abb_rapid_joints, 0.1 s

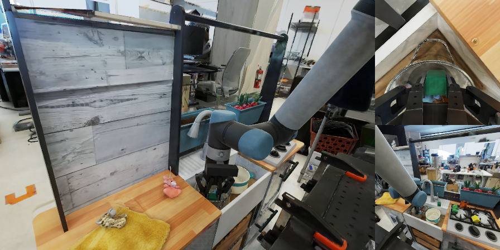R joints -189 -27 95 -150 -86 209, 612 56 -47, -11 9 -99, 62 78 0, 27. Camera 327 458 429, 68 -61 -40, -64 -77 9
MoveAbsJ [-189.0,-27.3,94.8,-150.4,-86.1,209.1], vmax, fine, tool0;
g_MoveTo 27.2;

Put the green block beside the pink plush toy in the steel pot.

MoveAbsJ [-188.9,-26.5,94.3,-150.8,-86.1,209.2], vmax, fine, tool0;
g_MoveTo 4.4;
